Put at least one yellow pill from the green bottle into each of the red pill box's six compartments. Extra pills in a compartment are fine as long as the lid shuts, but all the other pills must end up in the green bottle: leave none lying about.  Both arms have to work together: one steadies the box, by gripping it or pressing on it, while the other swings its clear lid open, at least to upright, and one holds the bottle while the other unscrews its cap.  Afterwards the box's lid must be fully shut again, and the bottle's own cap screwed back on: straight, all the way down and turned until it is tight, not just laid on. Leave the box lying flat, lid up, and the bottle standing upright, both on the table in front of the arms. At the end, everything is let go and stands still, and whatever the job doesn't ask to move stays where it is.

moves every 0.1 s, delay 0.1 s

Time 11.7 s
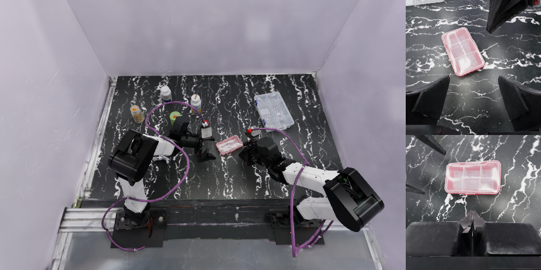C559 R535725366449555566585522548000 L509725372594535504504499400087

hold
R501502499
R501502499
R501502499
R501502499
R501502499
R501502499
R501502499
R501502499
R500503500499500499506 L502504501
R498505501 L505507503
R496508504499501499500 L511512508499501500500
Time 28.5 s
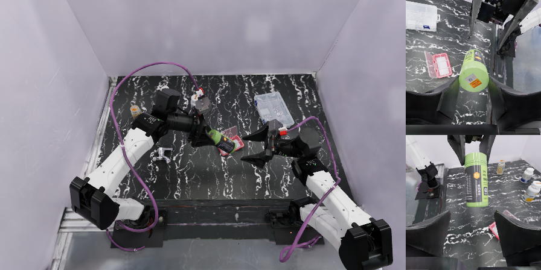C559 R530675348402501518518504598078 L506667355593536502512474404048

R498491501503500501500 L506494493499505494490
R498492501503500501500 L504497493498505496490
R498492501 L503499493498504497490
R498492501 L502499493498504497490
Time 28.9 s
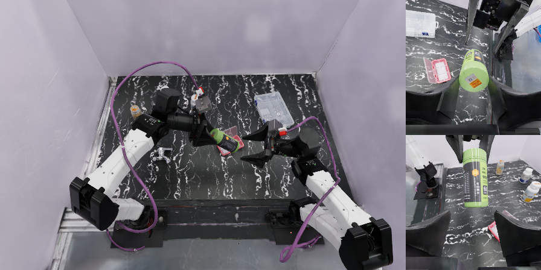C559 R530675349402501518518503598078 L507665354595532501510474404048

R499493501 L502499493498504498490
R500496501 L502500494498504498490
L501500496499503499490
L501500497
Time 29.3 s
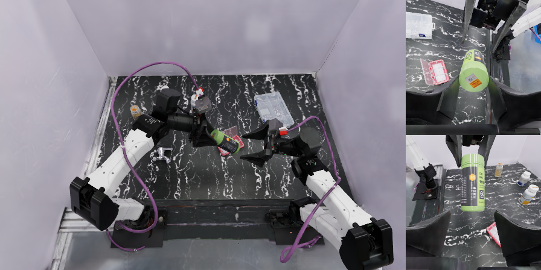C559 R529673349402500518518501598078 L507665353595531498507473404048

hold
hold
L500502501
L500502501
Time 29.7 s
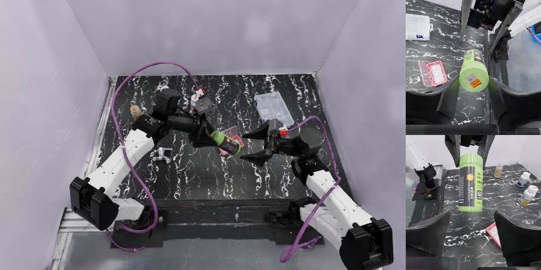C559 R529673349402500518518500598078 L508665352595530496505472404048

L500502501
L500502501
L500502501
L500502501
L500502501
R496500499 L500502501
R492500499499500499500 L500502501
R484500500499501498500
R477499501 L500502501
R473499505499503498500
R473501508499505498500
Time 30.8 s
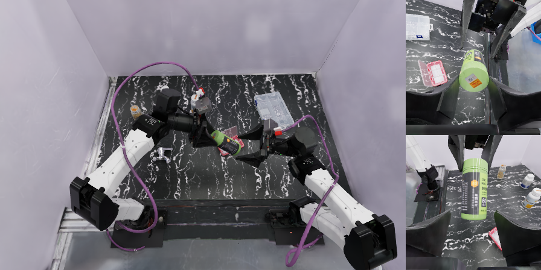C559 R524673348401500516516501599078 L508665352595530496505472404048

R479502510500505498500 L500502501
R484501509501505499500
R492500508501505499487
R495498506502503500487
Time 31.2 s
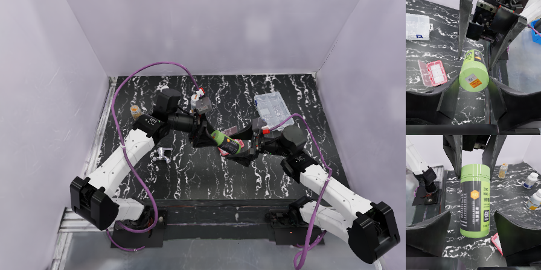C559 R518674349402503518518503598077 L508665352595530496505472404048

R498495504503502500490
R498495503503501500500
R498494501503501500500
R498495501503501500500
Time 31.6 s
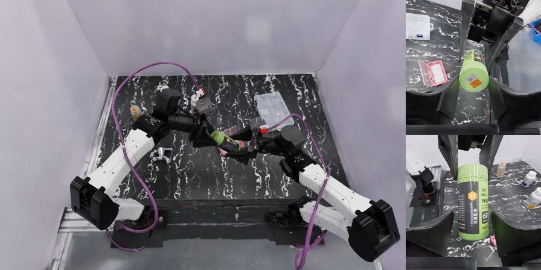C559 R517674350402503519520504598066 L508665352595530497505472404048

R499497500502500500460
R500499500501500500460
R500499499501500500460
R500499499500500500460
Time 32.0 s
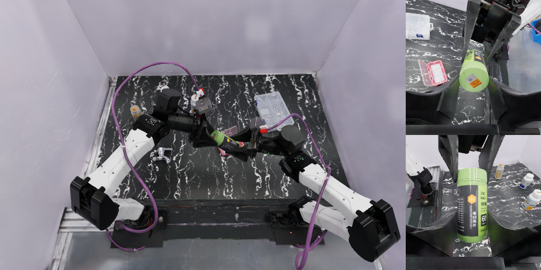C559 R517673350402502520520501598049 L508665352595530497505472404048

R500499499500500500460
R500499499500500500460
hold
hold
hold
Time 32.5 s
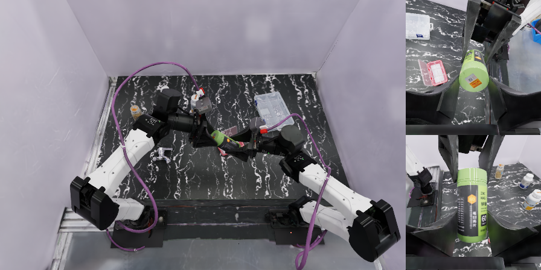C559 R517673350402502520520501598049 L508665352595530497505472404048

hold
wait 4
L499500500497497500490
L499500501493494501490
L499499501485487502490
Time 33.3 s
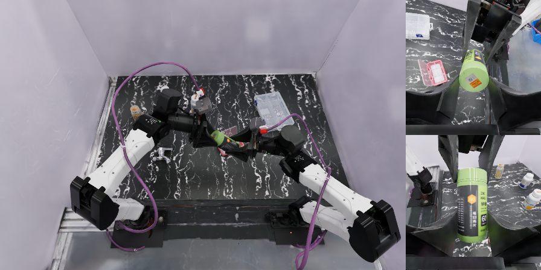C559 R517674350402503520520501598049 L508665352595531497506472404048

R500498500 L499498502479480504490
R500498500 L499498502472474505490
R500497500 L498497502469471505490
R500497501 L498498502466469506490
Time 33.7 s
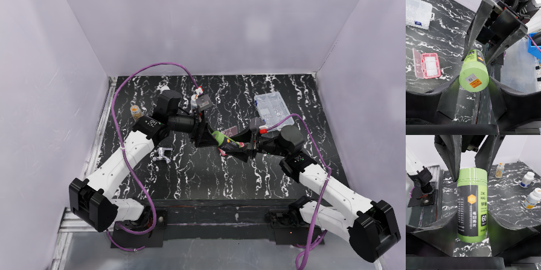C559 R517674350402503520521502598049 L508666352594533503518459411048

L498499502465468506490
R500498501 L497499503465468506490
R500498501 L497498502465468507490
R500497501 L497497502465468507490
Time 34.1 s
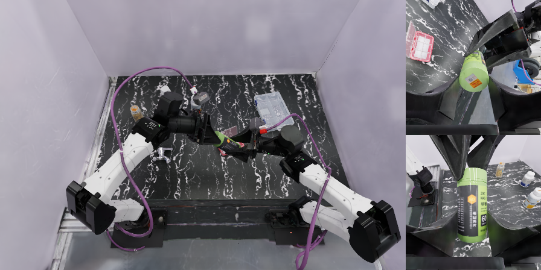C559 R517674350402504520521502598049 L508666353588543518544434439048

R500497501 L496497502464468507490
L496499502464468507490
L495500502464468507490
L494500502464467507490
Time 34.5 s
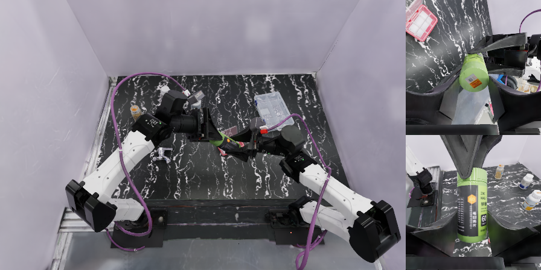C559 R517673350402502520520501598049 L507666353580554525559425471048

L493499502464467507490
L490497502466469507490
R500502500 L487495502469471506490
R500502500 L484491502477477505490
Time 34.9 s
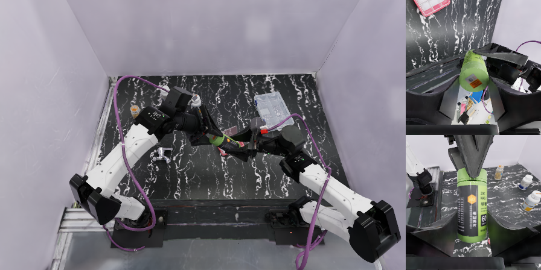C559 R517673350402502520520500598049 L507665353568569524566428519048

R500503500 L481488502483482504490
R500502500 L482489502490488503490
R500502500 L485490502494492502490
R500502500 L490494501496495501490
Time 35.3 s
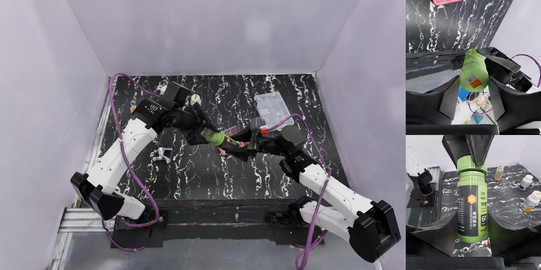C559 R517673350402502520520500598049 L503663353562575523565435540048

R500502500 L494494501498497501490
R500502500 L496494503
R500502500 L497493503
R500502500 L498493503
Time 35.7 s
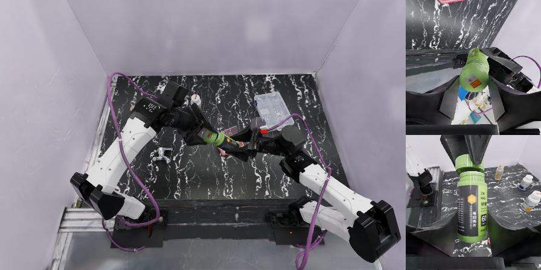C559 R517673350402502520520500598049 L502663353560577521565437542048

R500502500 L498493503
R500502500 L498494503
R500502500 L498497503
R500502500 L498499502
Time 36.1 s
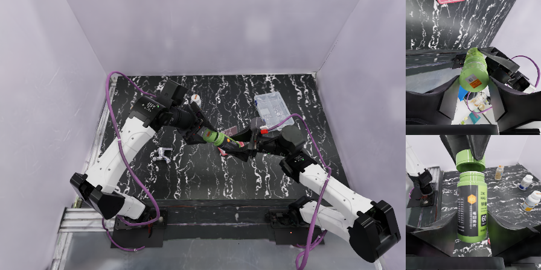C559 R517673350402502520520500598049 L501662353561576522564437543048

R500502500
hold
hold
hold
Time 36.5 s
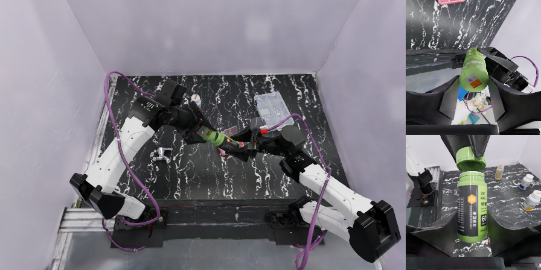C559 R517673350402502520520500598049 L501661354560576522564437543048

hold
R501506502498503498490 L498500502501501500490
R503512504497506496490 L496499503
R506526507494513491490 L495506509504508500490
R509537510492520487490 L496512513508515500490
R514551513488528482490 L500526521513527500490
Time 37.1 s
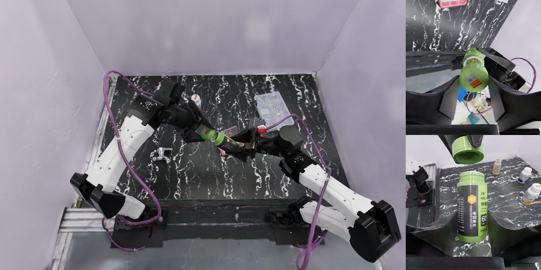C559 R517676351404507526527504596049 L499662356560577523565437543048

R520564517486534478490 L505537526517536499490
R525577521483539475490 L509548531520543498490
R529583522481542473490 L511554533522548498490
R530582522482541474490 L512554533525550496490
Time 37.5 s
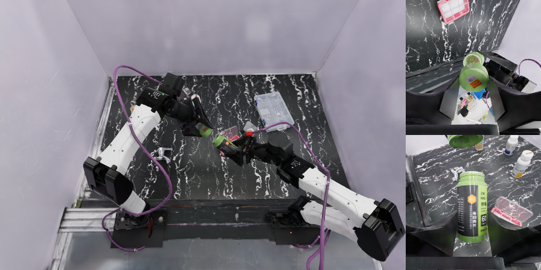C559 R519690355417528548552506585049 L499674365563576514574435518048

R530578521483540476490 L512552533527552495490
R528564518488534481490 L512546535529552493490
R523552514492528486490 L512542537530552492490
R516532510496520493490 L511538532527548492490
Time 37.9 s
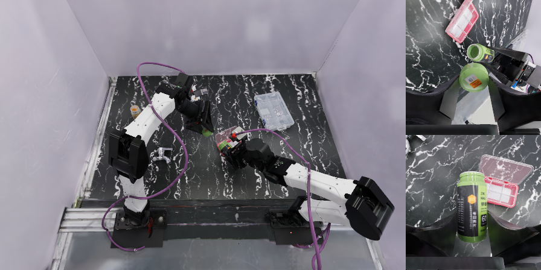C559 R525713359447556563577502563049 L502693377565576498573437473048

R510519506499513498490 L508536525522543494490
R506509504501508501490 L505525512516534495490
R503504502502505503490 L503515505511526495490
R502504501501503503490 L502504496506518495490
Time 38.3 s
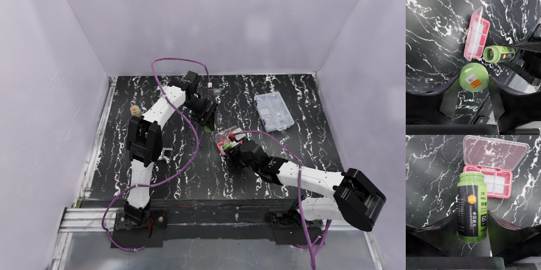C559 R528719361458561568584498554049 L504706387565575490555444437048

R501505500501502502490 L503498494503512495490
R501504499 L503496492500508495490
R501504499 L503497492499505496490
R501504499 L504497492498504496490
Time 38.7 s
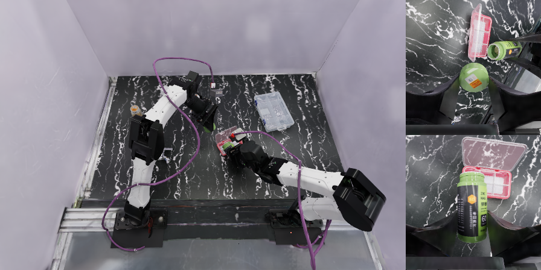C559 R528719361459560569585499553049 L503707388564576487548448429048

L504497492498503496490
L503498493498503497490
L502499494498502498490
L501499495
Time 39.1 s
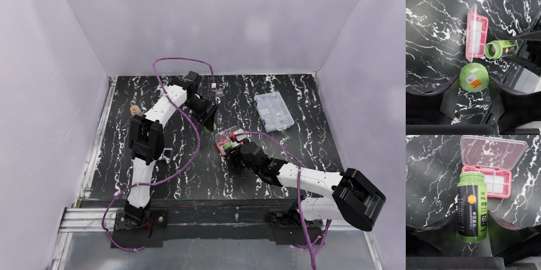C559 R528720361459559569586499552049 L504706387566574485544446428048

L501500497
hold
hold
hold
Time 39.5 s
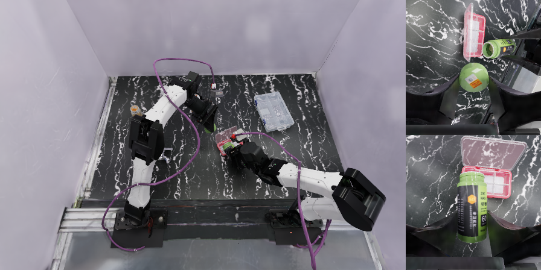C559 R528720361459559569586499552049 L504705386567573484543445429048

hold
R503501501501495493490
R505502502503490485490
R509504506506479472490
R511503509509470462490
R510495514514462457490
R509490515518457456490
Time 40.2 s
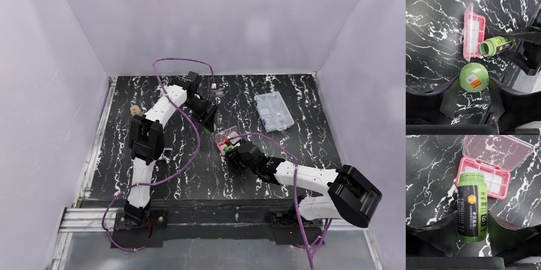C559 R530723362462565566573478564049 L504705386567573484543445429048

R509488515519457458490
R507487515520458461490
R504488513515468471490
R501488511511478480490
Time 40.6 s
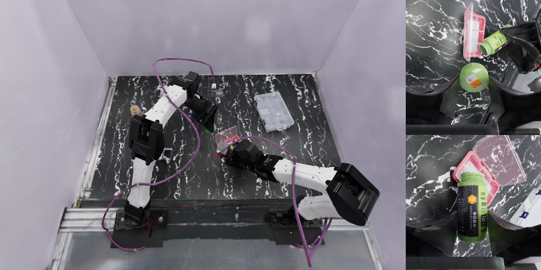C559 R533722364463569563536449578049 L504705386567573484543445429048

R500490508506487489490
R499491507503492494490
R499492506501495497490
R499493505501497498490
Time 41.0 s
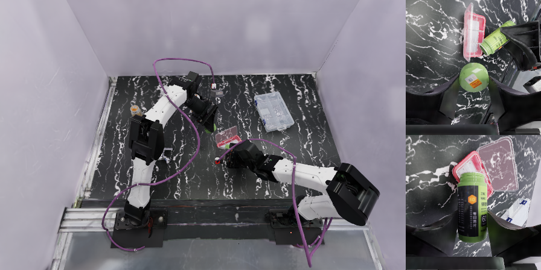C559 R533721366463569562515438577049 L504705386567573484543445429048

R499493505
R498493504
R499495503
R500498501
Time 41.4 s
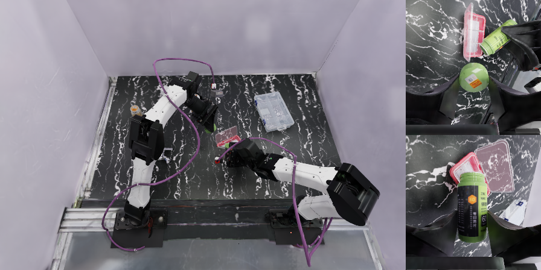C559 R533719367463569562512437577049 L504705386567573484543445429048

hold
hold
hold
hold
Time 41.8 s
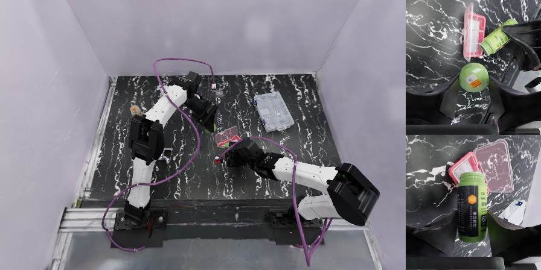C559 R533719367463569562511437577049 L504706386566573484543445429048

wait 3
R499500498497506506490
R498501496493512512490
R495504491488524524490
R492505487483533533490
R489506485480540540490
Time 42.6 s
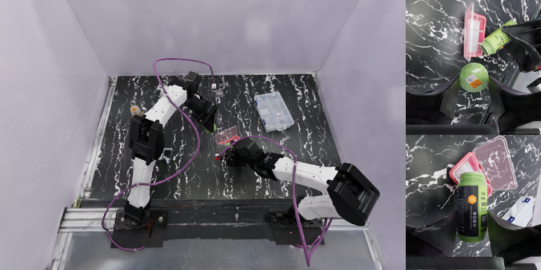C559 R533720366463569562526444579049 L504706386566573484544445429048

R486506483479543544490
R483505484479545546490
R482504484478546547490
R481502486477546547490
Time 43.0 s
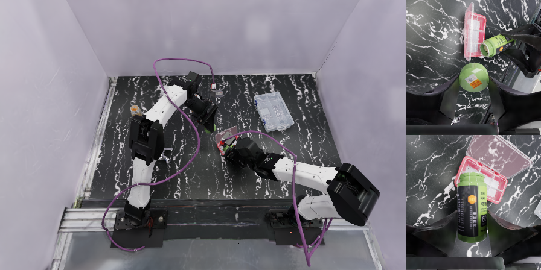C559 R530722362462568563570477568049 L504706386566573484544445429048

R481500488476546547490
R481497491476546547490
R481496493476546547490
R482494495476545546490
